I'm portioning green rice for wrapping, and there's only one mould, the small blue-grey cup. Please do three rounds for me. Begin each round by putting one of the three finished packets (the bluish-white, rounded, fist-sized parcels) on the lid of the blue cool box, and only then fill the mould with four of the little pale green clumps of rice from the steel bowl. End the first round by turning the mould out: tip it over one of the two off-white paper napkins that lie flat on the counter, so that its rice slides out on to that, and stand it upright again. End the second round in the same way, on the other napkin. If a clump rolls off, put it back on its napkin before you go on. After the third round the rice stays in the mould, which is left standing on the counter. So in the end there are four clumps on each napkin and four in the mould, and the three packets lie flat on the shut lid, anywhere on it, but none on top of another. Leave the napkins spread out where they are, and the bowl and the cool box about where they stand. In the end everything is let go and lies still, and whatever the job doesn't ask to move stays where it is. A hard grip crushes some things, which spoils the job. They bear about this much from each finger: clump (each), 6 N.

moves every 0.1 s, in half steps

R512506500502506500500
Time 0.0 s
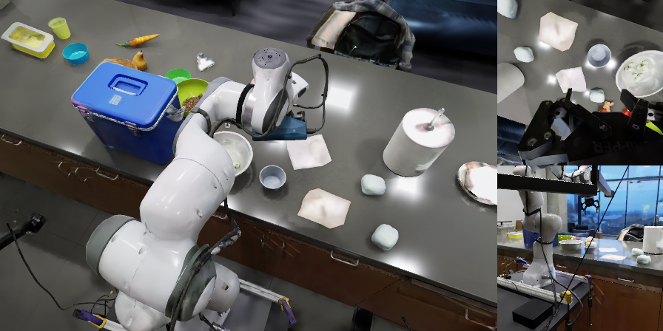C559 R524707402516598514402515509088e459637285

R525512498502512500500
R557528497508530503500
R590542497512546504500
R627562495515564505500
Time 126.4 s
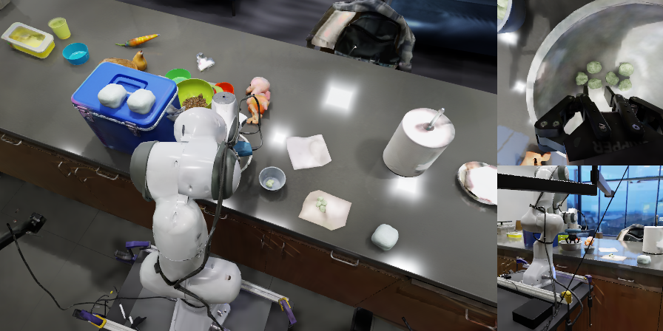C559 R479782425500600497401499484036e467644334

R504512487506500499500
R506508477506500499500
R506504479506500499500
R503502480506500499500
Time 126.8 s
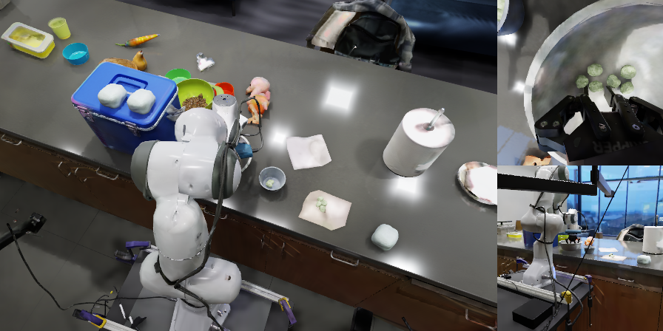C559 R479783425500600497401499484036e467644335

R503500482506500499500
R503500482506500499500
R503498482506500499500
R503498482506500499500
R503498482
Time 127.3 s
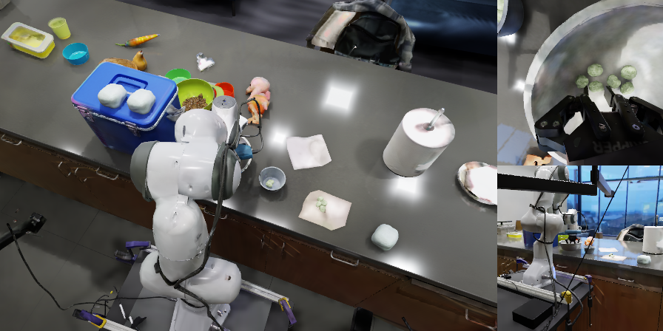C559 R479783424500600499401500485036e467644334

R503498484
R502498490
hold
hold
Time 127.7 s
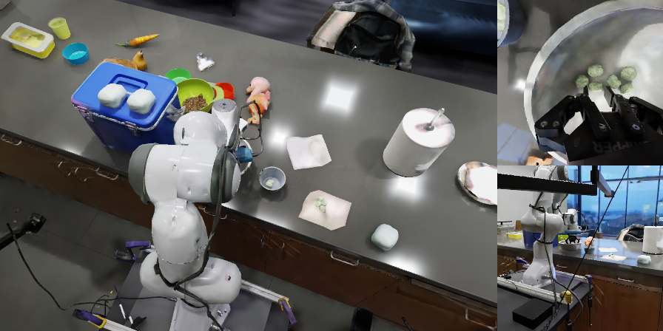C559 R479783422500600500401500485036e467643332

R499500506
R501500506
R501500506
R499500506
R499500506
R499500506
R499500506
R499500506
R499500506500500500490
R499500506500500500490
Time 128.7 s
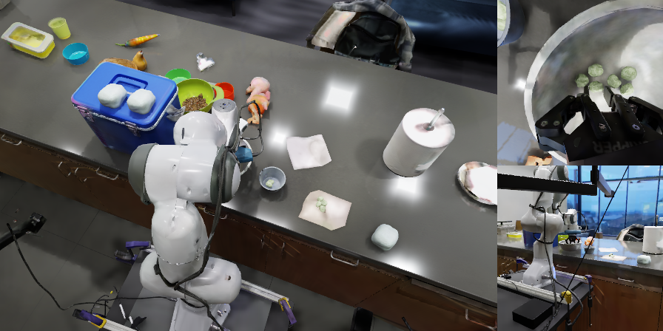C559 R479783422500600500401500484030e467643332

R499500506500500500492
hold
hold
hold
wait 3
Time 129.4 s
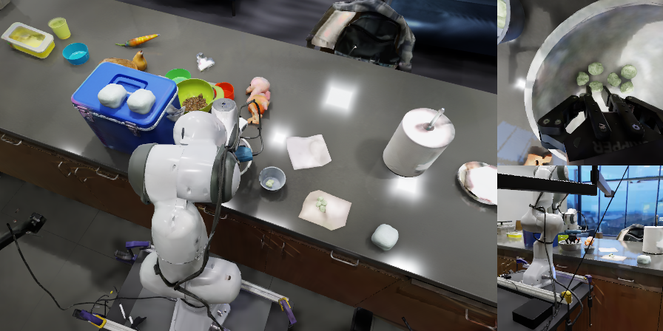C559 R479783423500600500401500484026e467643332

hold
R500492500
R500480500
R500448498
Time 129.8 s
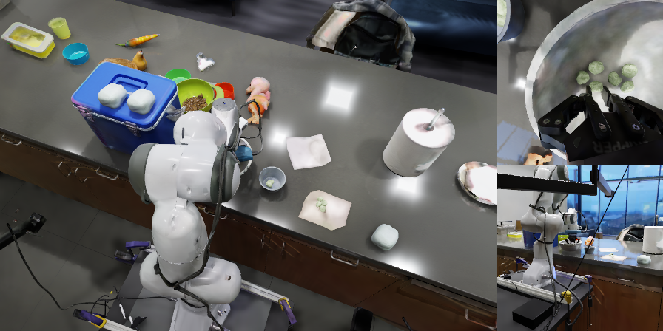C559 R479782423500600501401500484026e467643331

R501416496
R507372485
R514340476
R551356452
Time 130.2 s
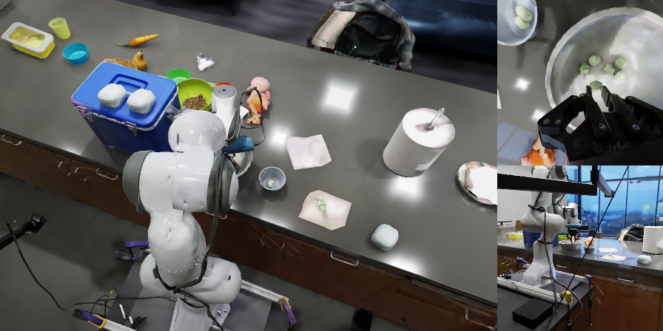C559 R481768425500600500401500484026e466640324

R585386429
R625436405
R649476387
R654500380
